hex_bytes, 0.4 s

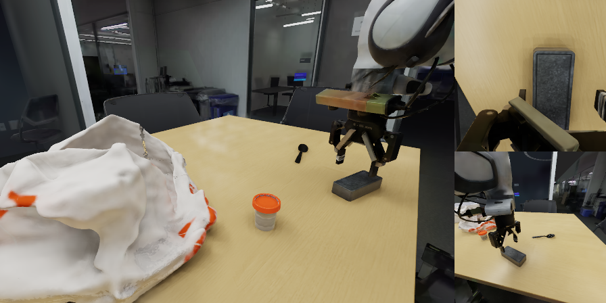R 299 220 469, 0 100 -1, -49 1 87, 76. Camera 281, 0 36 93, 100 -1 0

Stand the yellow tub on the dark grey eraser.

D8A82571B80080080023E
